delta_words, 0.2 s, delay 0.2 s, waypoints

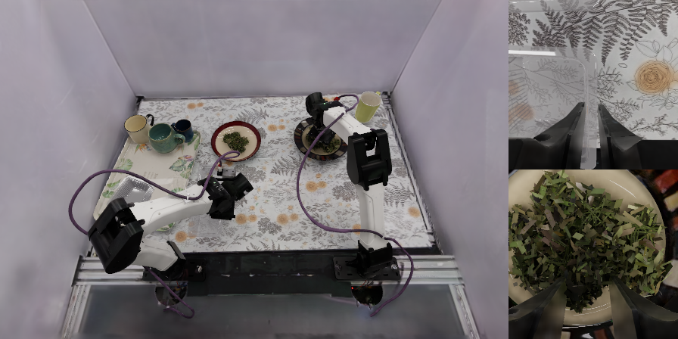R 249 908 673, 33 87 37, 75 -1 -66, 36. L -129 883 353, -11 92 38, 99 13 -5, 11. Camera 944, -2 86 51, 100 2 0

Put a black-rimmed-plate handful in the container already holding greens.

R left 1 down 2 near 2 tipnear 1 close 6 L left 13 down 6 away 2 tipaway 2 ccw 2 tipleft 3 open 21
